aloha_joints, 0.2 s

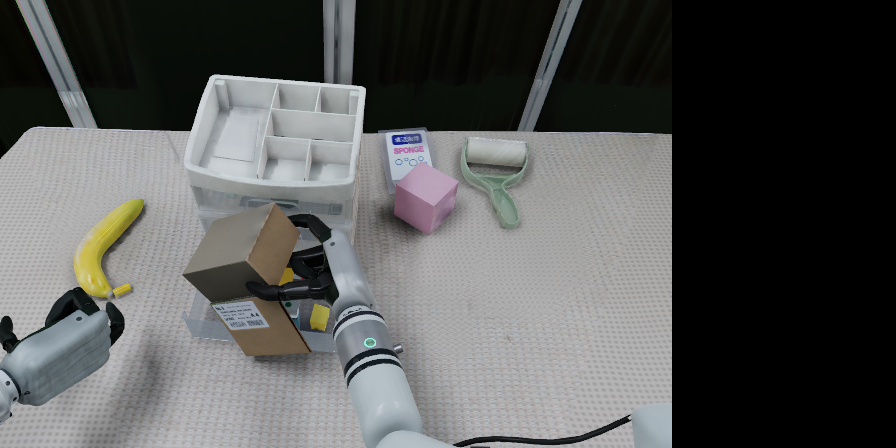R joints 35 -129 27 -89 -55 70 -8, 389 88 160, 25 96 10, 97 -25 -2, 89, tips -22 77 134, -33 150 143, -33 83 87, -45 85 69, -60 80 59. L joints -15 -69 1 -93 106 61 102, 331 339 108, 77 50 -40, 40 -86 -32, 100, tips -9 69 141, 5 157 147, 14 81 85, 30 86 76, 47 84 69. Camera -1 -1 714, 63 1 -78, 4 -100 1
[-0.254, -1.213, 0.018, -1.629, 1.851, 1.068, 1.783, 0.95, -0.009, 0.069, 0.141, 0.005, 0.157, 0.147, 0.014, 0.081, 0.085, 0.030, 0.086, 0.076, 0.047, 0.084, 0.069, 0.603, -2.255, 0.475, -1.560, -0.957, 1.227, -0.141, 0.84, -0.022, 0.077, 0.134, -0.033, 0.150, 0.143, -0.033, 0.083, 0.087, -0.045, 0.085, 0.069, -0.060, 0.080, 0.059]

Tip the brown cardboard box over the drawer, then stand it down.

[-0.254, -1.213, 0.018, -1.629, 1.851, 1.068, 1.783, 1.00, -0.009, 0.070, 0.140, 0.005, 0.156, 0.147, 0.014, 0.081, 0.085, 0.030, 0.086, 0.076, 0.047, 0.084, 0.069, 0.603, -2.256, 0.472, -1.561, -0.960, 1.222, -0.135, 0.43, -0.022, 0.077, 0.135, -0.033, 0.150, 0.143, -0.033, 0.083, 0.087, -0.045, 0.085, 0.069, -0.060, 0.080, 0.059]
